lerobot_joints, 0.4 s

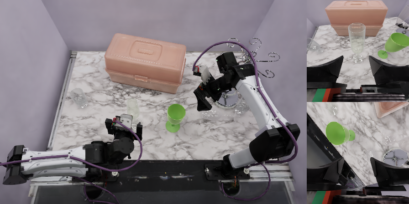R joints 11 85 84 -71 -27 -36, 269 -186 209, 16 50 -85, 81 -56 -18, 91. L joints -81 39 23 -11 -67 -25, 183 144 180, 97 -19 -17, -19 -98 -1, 91. Camera -164 56 955, 50 -2 -87, -2 -100 2
{"right_j1.pos": 11.3, "right_j2.pos": 85.1, "right_j3.pos": 84.1, "right_j4.pos": -71.4, "right_j5.pos": -27.0, "right_j6.pos": -36.4, "right_grip.pos": 100, "left_j1.pos": -81.1, "left_j2.pos": 39.1, "left_j3.pos": 22.8, "left_j4.pos": -11.0, "left_j5.pos": -67.5, "left_j6.pos": -24.9, "left_grip.pos": 99}

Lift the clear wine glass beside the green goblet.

{"right_j1.pos": 11.7, "right_j2.pos": 91.5, "right_j3.pos": 81.6, "right_j4.pos": -75.4, "right_j5.pos": -10.7, "right_j6.pos": -61.9, "right_grip.pos": 100, "left_j1.pos": -81.0, "left_j2.pos": 39.4, "left_j3.pos": 22.6, "left_j4.pos": -11.0, "left_j5.pos": -67.4, "left_j6.pos": -24.8, "left_grip.pos": 100}
